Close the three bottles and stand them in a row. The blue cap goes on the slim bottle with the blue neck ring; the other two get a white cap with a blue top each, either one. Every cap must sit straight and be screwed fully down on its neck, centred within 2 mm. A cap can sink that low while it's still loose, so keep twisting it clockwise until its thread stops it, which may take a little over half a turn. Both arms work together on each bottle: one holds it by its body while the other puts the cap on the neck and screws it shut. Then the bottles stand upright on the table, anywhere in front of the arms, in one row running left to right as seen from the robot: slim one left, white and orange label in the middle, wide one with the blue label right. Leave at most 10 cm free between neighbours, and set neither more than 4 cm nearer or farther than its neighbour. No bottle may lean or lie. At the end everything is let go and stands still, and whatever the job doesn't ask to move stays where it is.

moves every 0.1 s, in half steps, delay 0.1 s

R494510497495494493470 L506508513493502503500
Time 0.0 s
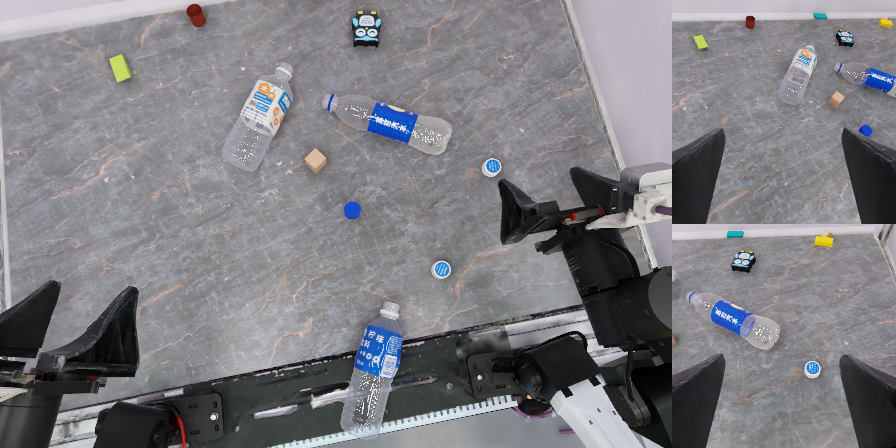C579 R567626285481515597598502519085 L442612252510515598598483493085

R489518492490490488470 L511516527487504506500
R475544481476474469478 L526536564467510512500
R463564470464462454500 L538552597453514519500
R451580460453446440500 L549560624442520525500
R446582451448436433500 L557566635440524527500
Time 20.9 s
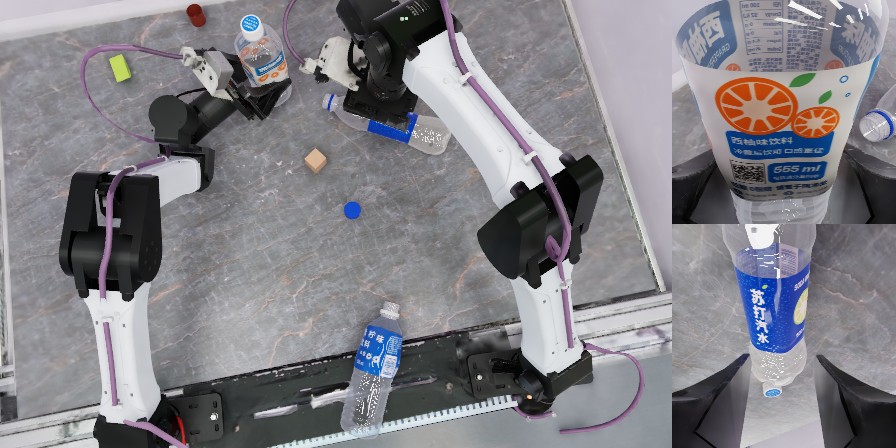C579 R531669326498599517534485593046 L481672348578484561561499421053

L500504498
L500506498
R500502498498500500539 L500504498498500502533
R502502498498500500539 L500504498498500502533
R502502498498500500528 L500504498498500502531
R503500496
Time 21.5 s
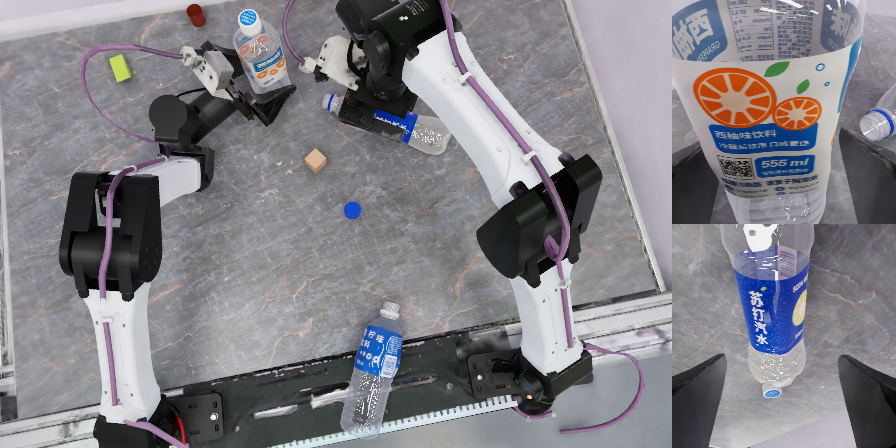C579 R531669326498599517534485593084 L481673348578485561561498421083

hold
hold
hold
L490494490
L479490482
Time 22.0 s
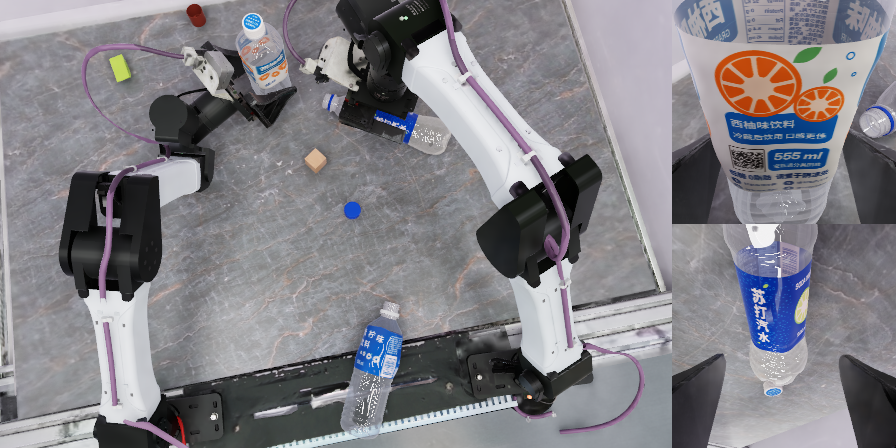C579 R531669326499599516534486593084 L481674348578486561561497421084

L457480467
L441460456508502500500
L439432449507500497500
L445404447503496494500
L477400449485488491500
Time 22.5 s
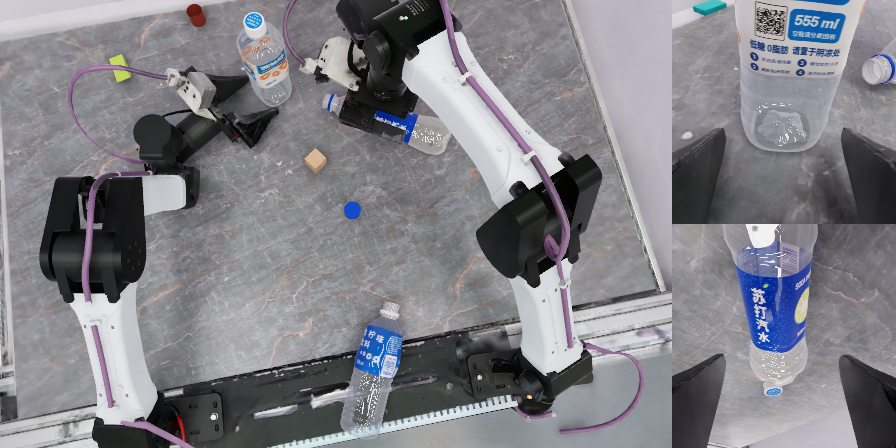C579 R531669326499599516534486593084 L470681340575494566565489425084

L508410451468480488500
L531442447445470489500
L542476443425460489500
L550498434412452491500
L546510432405446494500
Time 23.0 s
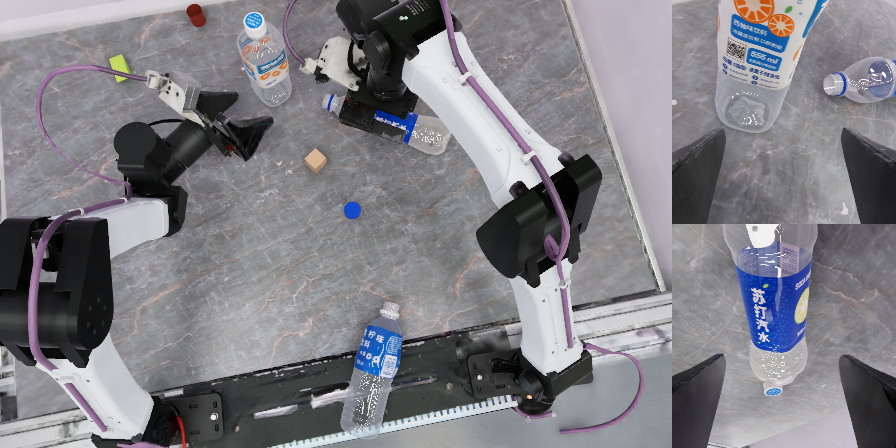C579 R531669326499599516534486593084 L471670329565509575574469440084

L538516428403442497500
L534522421402440499500
L529528412402438501500
L530522410404436502500
L530508408410434503500
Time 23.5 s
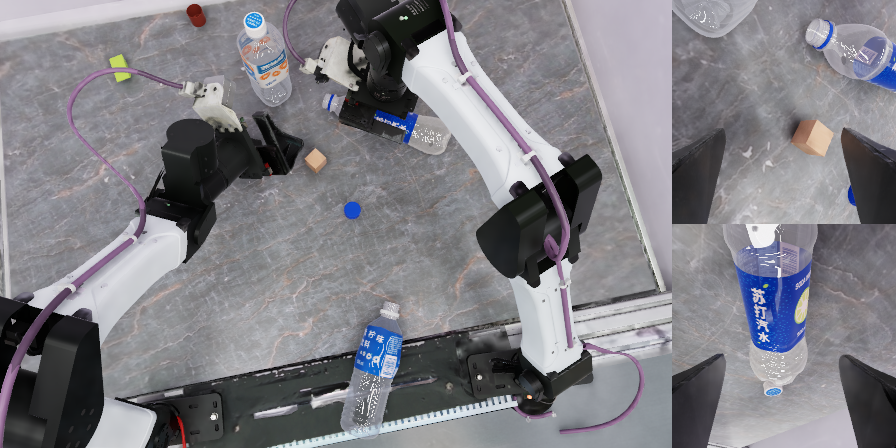C579 R531669326499599516534486593084 L482674314543553573585449487084

L529498402412432503500
L531494392413428506500
L531492384411428507500
L533498374408424511500
L532514366404424514500
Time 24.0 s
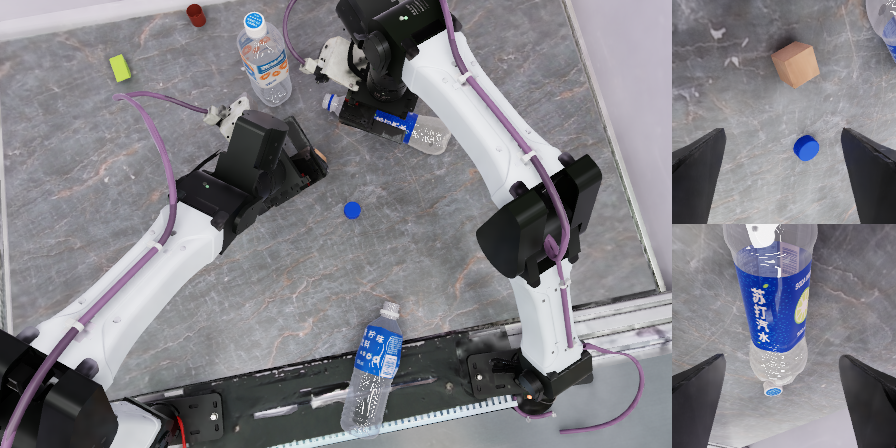C579 R531669326499599516534486593084 L492672299520585548581458541084

L524526366407428518500
L519522371415434520500
L510508396434448516500
L507496420451458511500
L504492446468472506500
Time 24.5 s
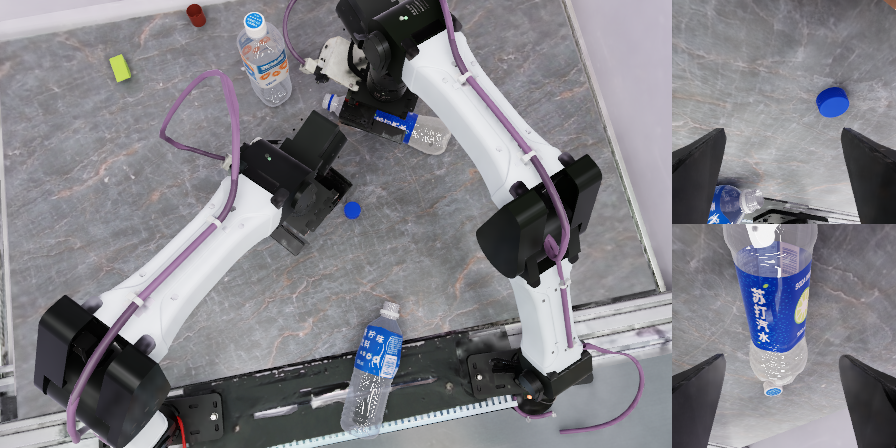C579 R531669326499599516534486593084 L498676281502600509562492578084

L505490464481482504500
L507492477487490502500
L509492483492494500500
L511492488494496501500
L510492490494496501500
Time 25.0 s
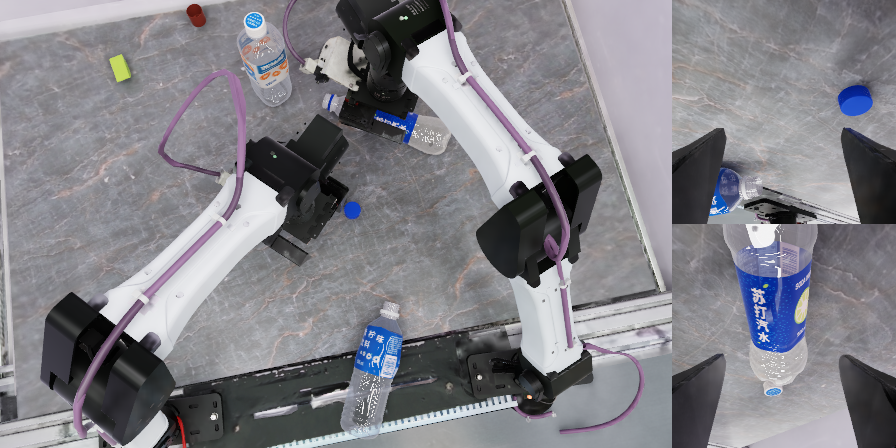C579 R531669326499599516534486593084 L497676277500600501555500584084

L510494490
L504498491
L499500494
hold
hold
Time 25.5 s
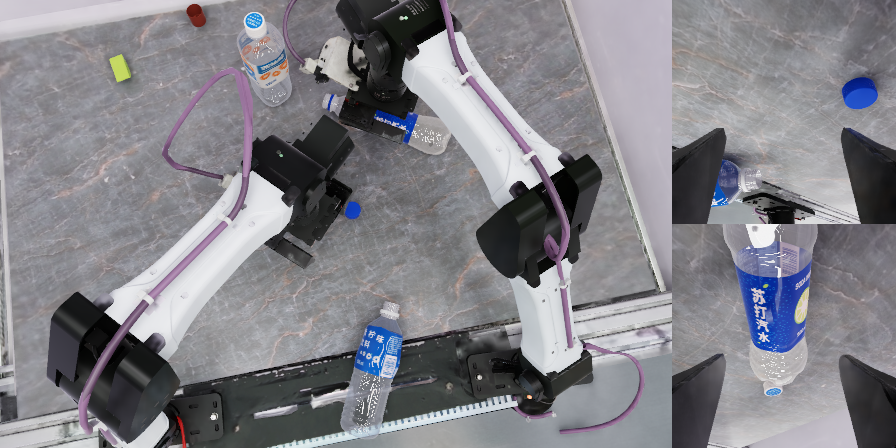C579 R531669326499599516534486593084 L499675276499600498554502584084

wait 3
R500516502
R502532502496500497500
R501556504493500497500
R504578501487500493500
R504590501485500493500
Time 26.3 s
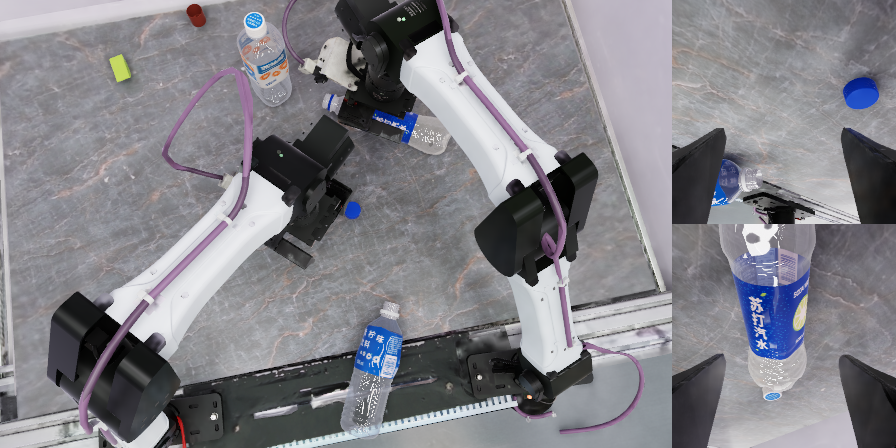C579 R531672326499599515534486593084 L498675276499600498553503584084

R504588499487500493500
R506568499491500494500
R506550499493500497500
R506530499
R509520498
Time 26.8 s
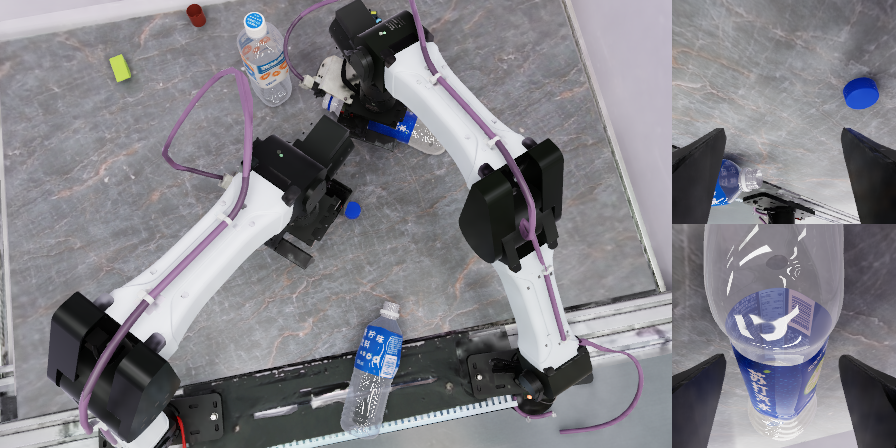C579 R531685327503600509534491594084 L498675276499600498553503584084

R507512497
R506504499
R506504499
R506504499
R506504499
R506504499
R505504497
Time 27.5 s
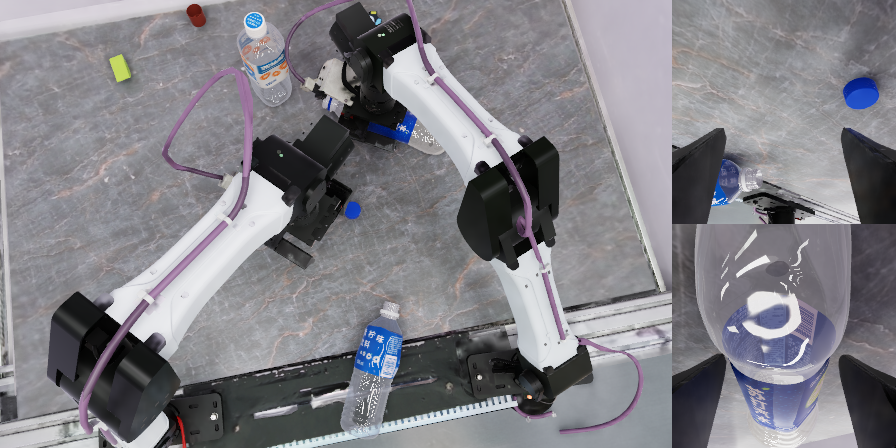C579 R531686327503600508534491594084 L498675276499600498553503584084

R501504496
R499502494
R499500496
hold
hold
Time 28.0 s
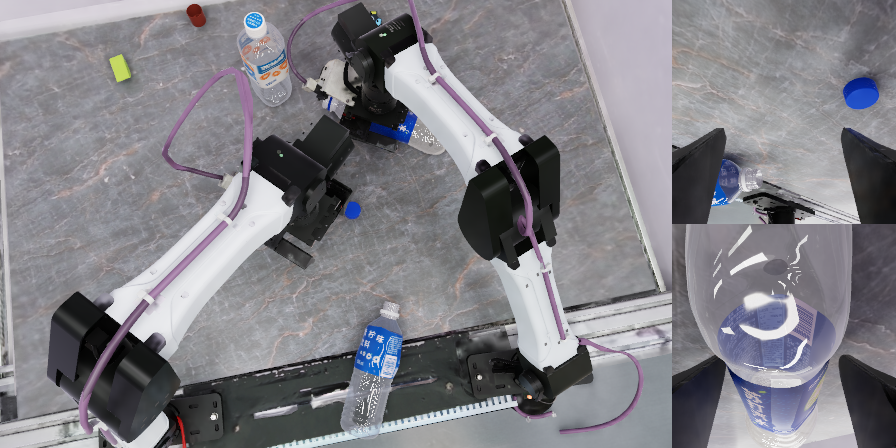C579 R532687327503600507534492594084 L498675276499600498553503584084

hold
R498496500
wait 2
R498496500502500500460 L500500500500502500471
R498496500502500500460 L500500500500502500471
R498496500502500500460 L500500500500502500478
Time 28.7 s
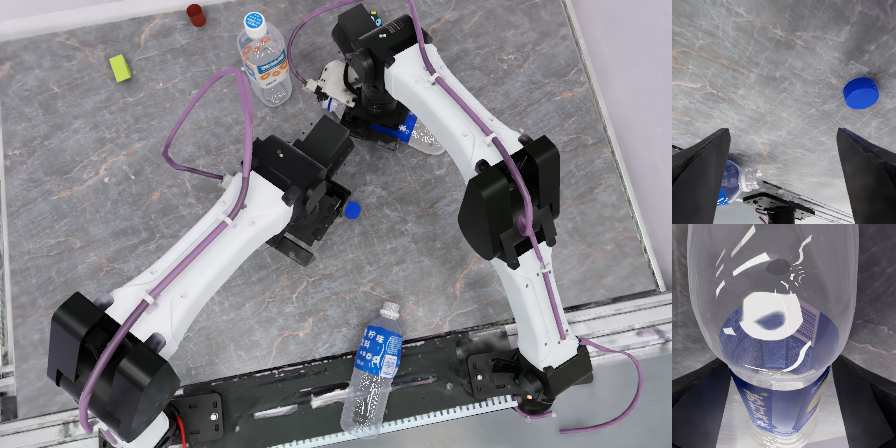C579 R532687326503600507534492594062 L499675276499600498553503584068

R500494502502500500460
R500494502502500500460
R500494502502500500460
R500496502502500500460
R498480498 L496498499500498498500
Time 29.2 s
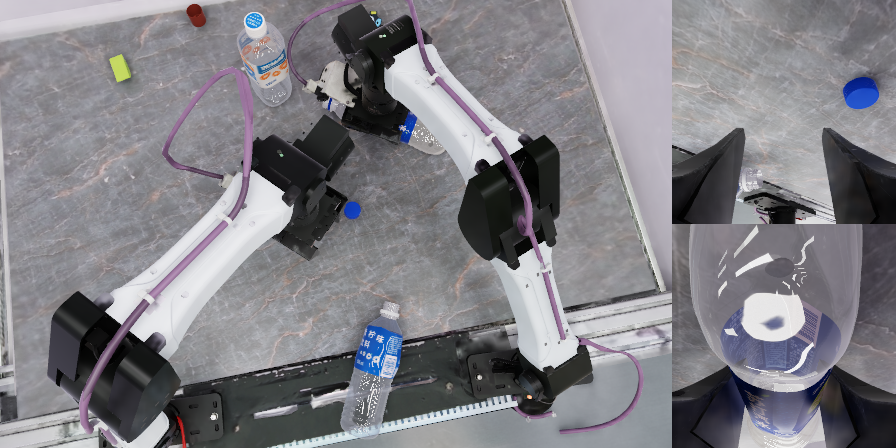C579 R532687326503600507534492594048 L499675276499600498554503584056

R499464496506500503490 L492498500503498496500
R507424483510496512490 L479494504503494493500
R518386473516494523490 L469490504504492489500
R532374463523488539490 L466482508505492487500
R539380465531482551490 L473466513505494485500
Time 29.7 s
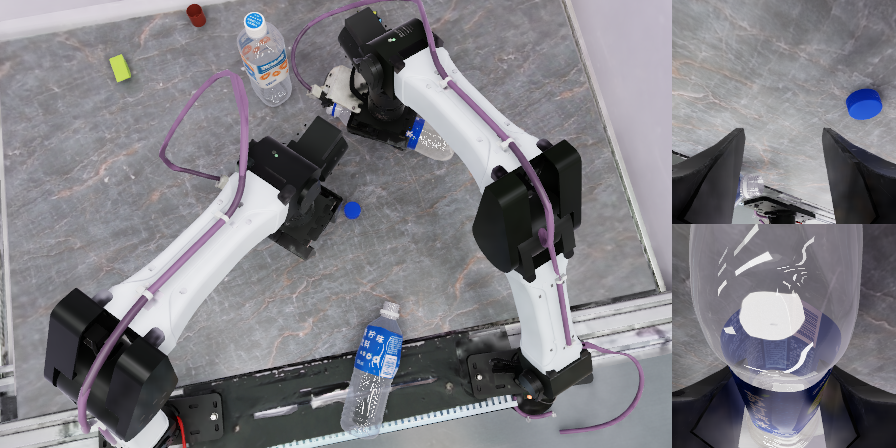C579 R534681321500600507532493594048 L496677276500600497552503585056

R547404456537476560490 L498464522507496487500
R544426452540472567490 L514474523504498491500
R522436437552460567490 L534480537501502494500
R504430429564452568490 L548488548496504497500
R480420437578446570490 L565512545491506504500
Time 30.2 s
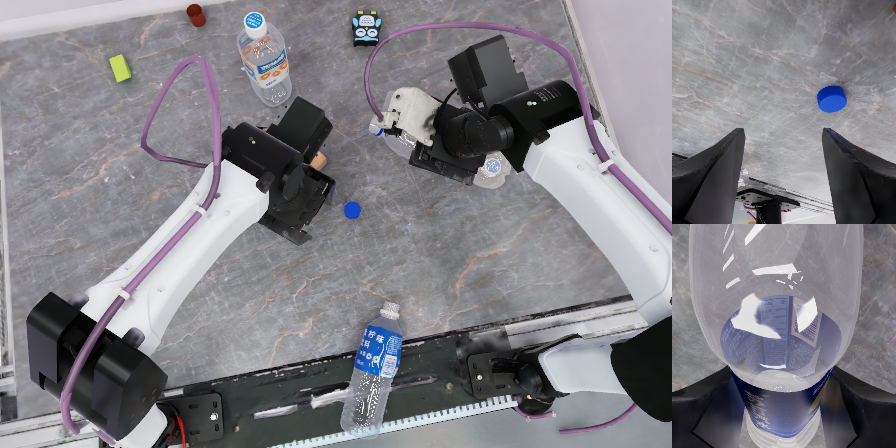C579 R549665303467592523526485595048 L497672284505600503551495586056

R465410448584444573490 L575528533489506512500
R454406475580446571490 L562540506489506514500
R445408487571448565490 L543546486489504512500
R447420500554456549490 L509540477491498513500
R453434503539464538490 L492526488494494509500
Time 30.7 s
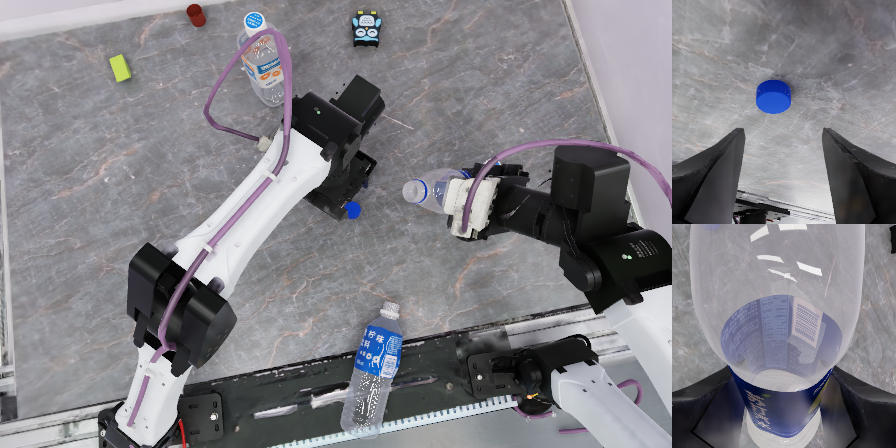C579 R548654289430558542514453587047 L511679291503600499557499582056

R464450507526474525490 L486514497499492506500
R476466510517482516490 L488510498499494506500
R484476509510488510490 L489510496499494506500
R488484508507492507490 L487510495497494506500
R490488508505494505490 L489510496497494504500
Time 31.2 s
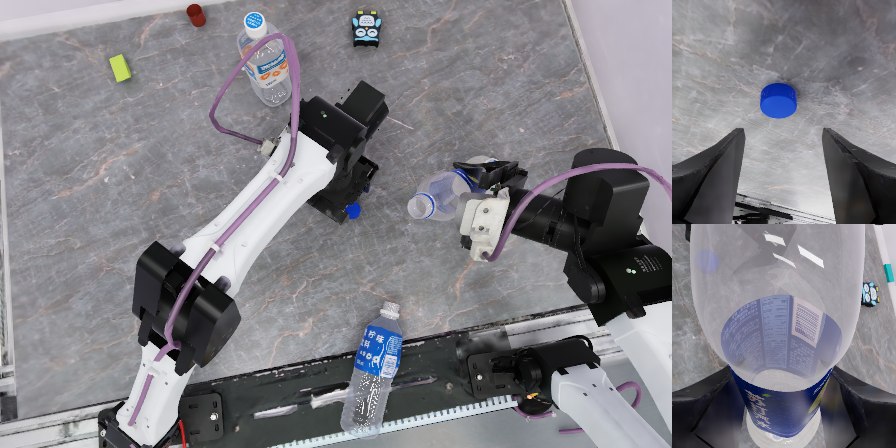C579 R544648289420544540510444582047 L511681290501600499557500582056

R492488509505496505490 L489510496497494504500
R494492509503496505490 L489510496497494504500
R497494507 L492504498
R499500506 L495498503
L497496504
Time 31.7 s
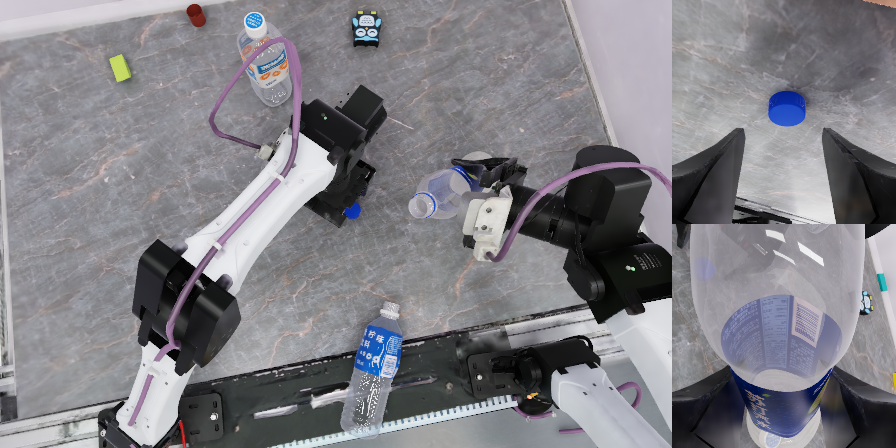C579 R543647290418541539510443582047 L510682289499600497555503584056

R500496502 L498496502
R500496502 L500496502
R500496502 L502494500
R500496502 L504490503
R500496502 L504490503
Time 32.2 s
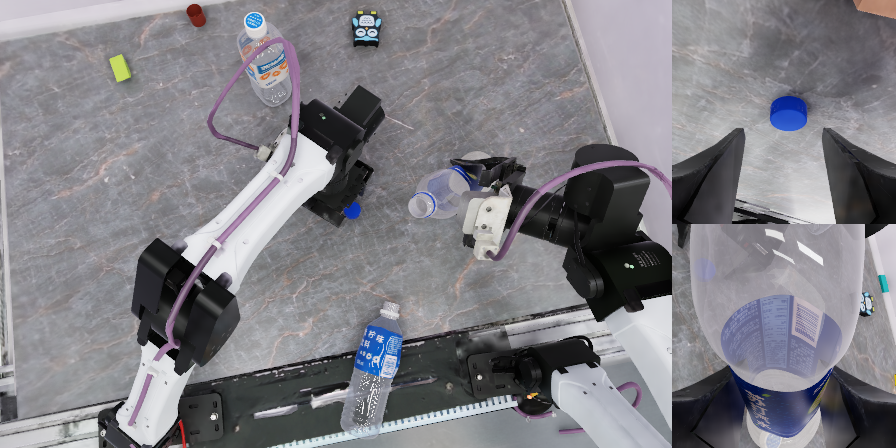C579 R543647290417541538510443582047 L509683289499600496554504584056

R500496502 L504492503
R500496502 L504492503
R500496502 L504492503
L504506503
R500496502 L505522505
L505530505
L502538500
L500530498
L500524498
L500516498
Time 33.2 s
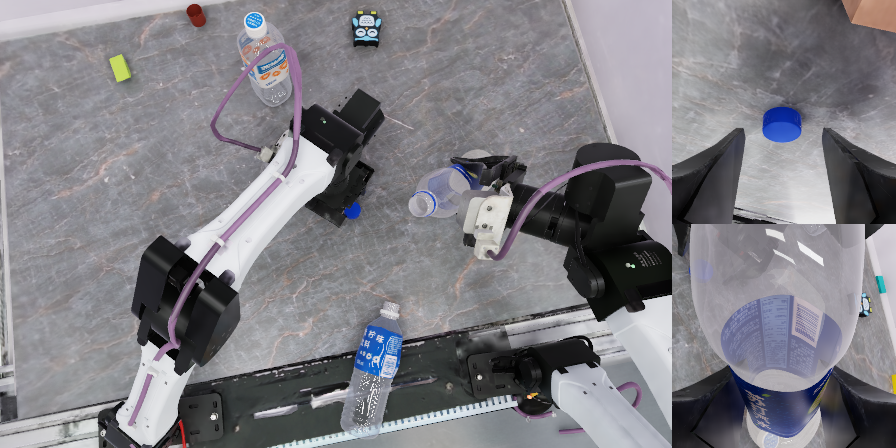C579 R543646290417541539510443581047 L510686290500600498554502584056

L498516498
L497516495
L497516495
L497516493
L497512495
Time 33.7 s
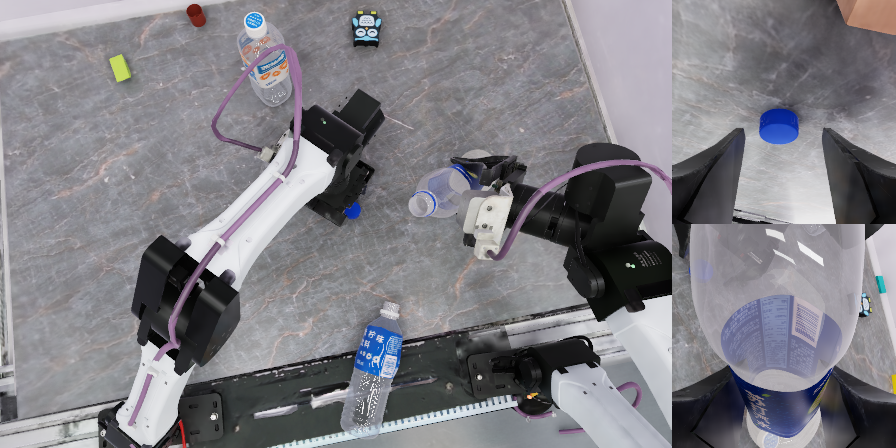C579 R543646290417541539510443581047 L510686290500600499554501584056

L499510496
L498510498
L498508498
L498508498
L498508498
L500508498
L500504498
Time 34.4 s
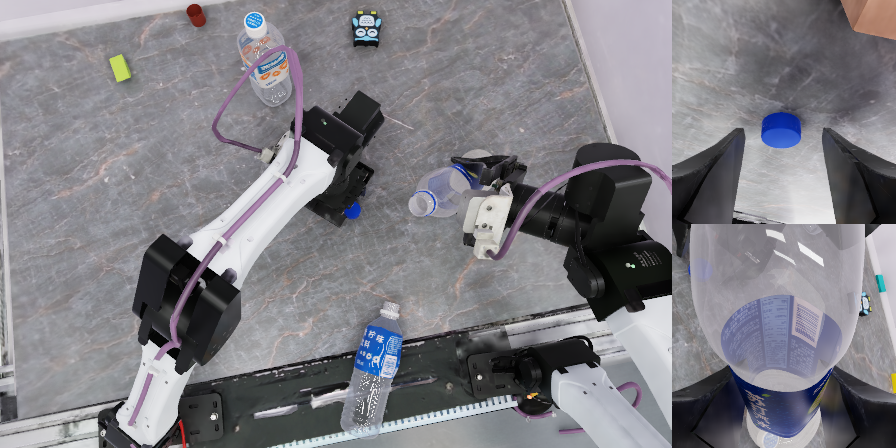C579 R543646290418541539510443581047 L510687290500600498554502584056

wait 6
L502496500
hold
hold
L502496500502500500460
L502498500502500500460
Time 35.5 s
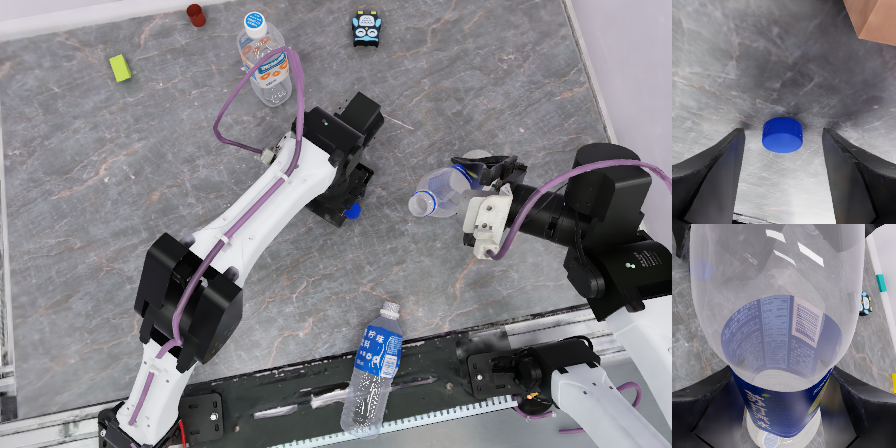C579 R543646290418541539510443581047 L510688290499600497554503584051

L502496500502500500460
L500496502502500500471
L498496502500500500471
L498498502500500500471
R493500505 L500482502
R484500509 L502466502
R470500521 L493420503503496493490
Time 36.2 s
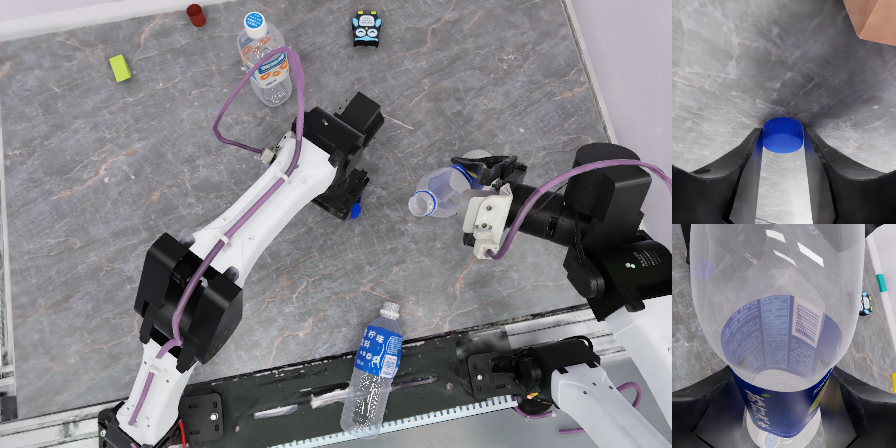C579 R543647290418542539510443582047 L510688290500600497554502584029

R452496527500498500490 L482382500505490487490
R444490536 L459348490507480473490
R445486540 L445310491512470458490
R450484539507502503490 L434292485517464446490
R450484537507504503490 L437296488520460439490
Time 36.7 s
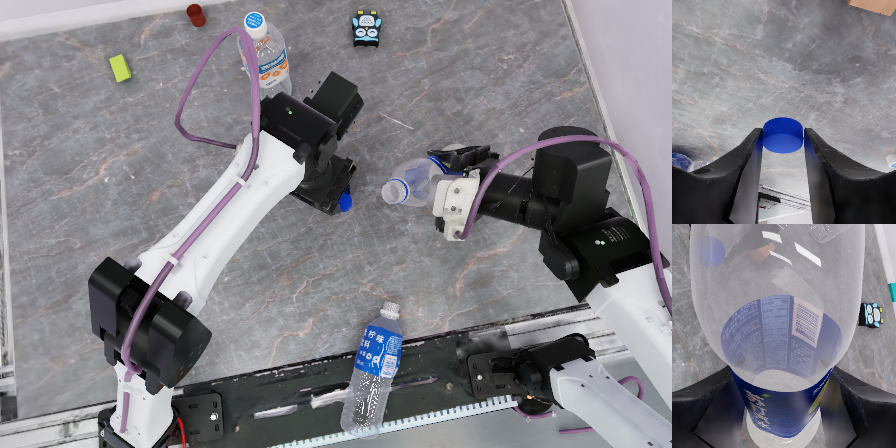C579 R535649294418544535507446584047 L503669290509600502546494588029

R450484537507504505490 L444316483522462437490
R448482537507504505490 L451332478521462435490
R442482538507504505490 L457334479526462432490
R436480536509504506490 L460326484528462428490
R422480536509504504490 L481350494529468434490
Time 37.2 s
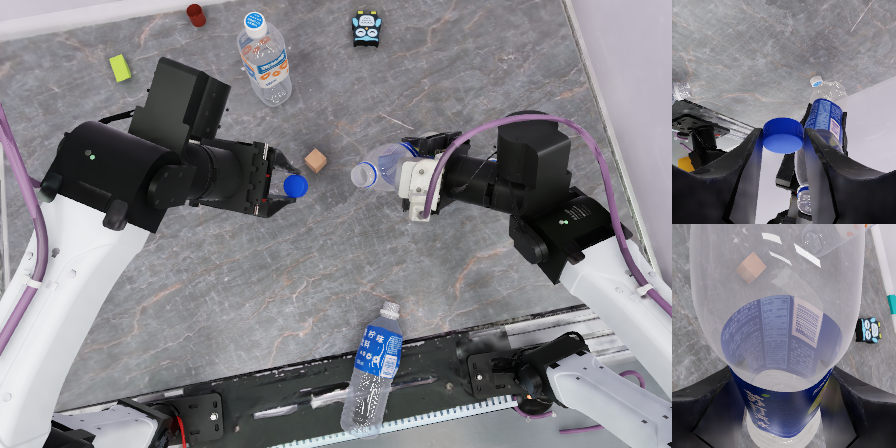C579 R525649299418545535507447584047 L487635286536590523515470594029

R412480536509506504490 L499376504526474440490
R422480532509506504490 L522434512517486456490
R437480529509508504490 L530476522508494471490
R467482522509508506490 L528490524506498481490
R482480517509506506490 L523488519507500485490
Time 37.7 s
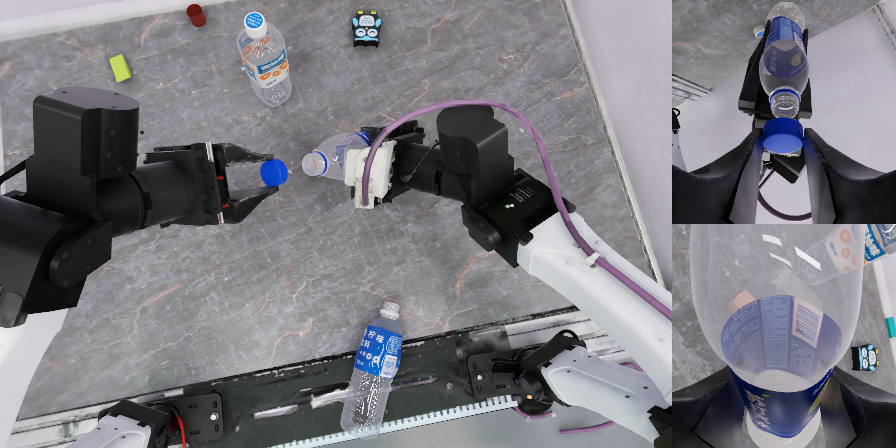C579 R512650303418545536506446584047 L485619285551576540492458590029

R489480512509504506490 L518490514504502489490
R492482509507502505490 L517492509504504489490
R491482506507502505490 L517492507504504491490
R491482506507502505490 L517492507504506491490
R491484504505500505490 L513492505503504493490
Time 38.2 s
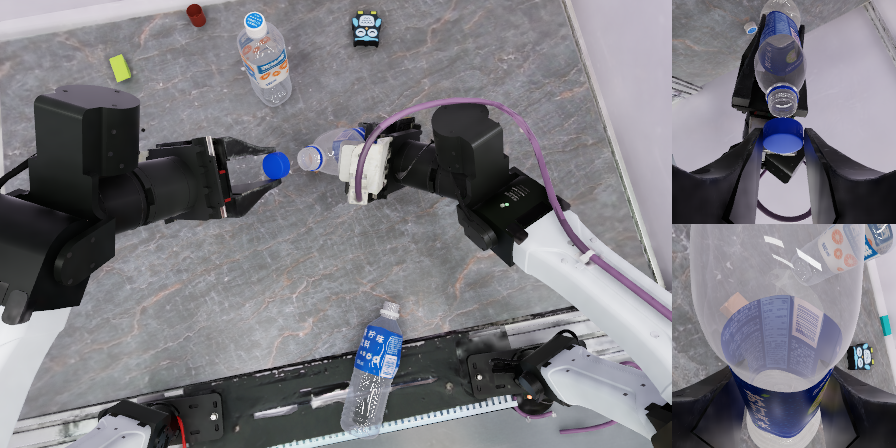C579 R511649304419544538509444583047 L485619286553574542489457589029

R493488503 L512496502501504494490
R496494501 L508500502
R498496500 L504504501
L502504500
hold
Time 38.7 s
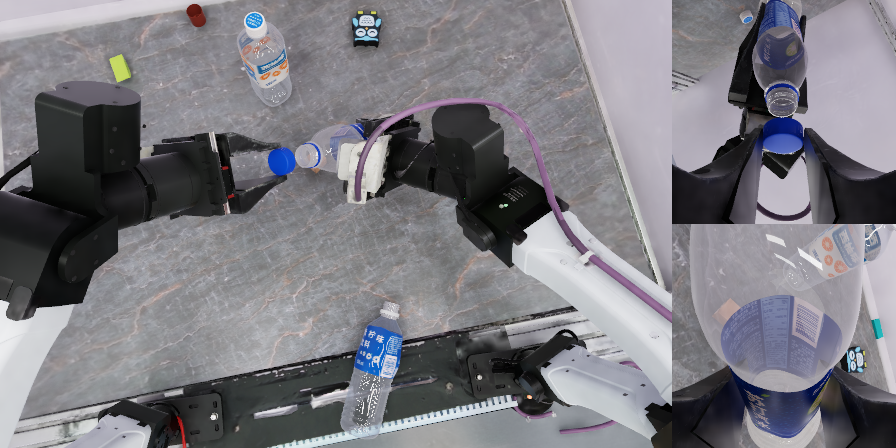C579 R510647305418542539510443581047 L487618287556572542489456589029

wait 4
L506504503500502500490
L513506507498506500490
L520514512498508498490
L527516518500508498490
L529512520505506497490
L529510520507504497490
